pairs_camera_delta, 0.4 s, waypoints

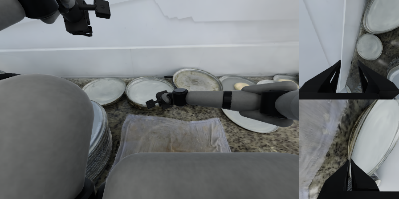R 69 29 710, -18 32 93, -36 -90 25, 5. L -236 -273 431, -6 -11 99, 15 98 12, 46. Base. Camera 609, -1 -70 -72

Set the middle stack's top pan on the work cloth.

R: position x=+6 y=+3 z=-37 rotation rx=+8.9 ry=-3.4 rz=+2.6 grip=-5 | L: rotation rx=+0.1 ry=+0.1 rz=+0.1 grip=-1 | base forward=+0 left=+0 turn_left=+0.0
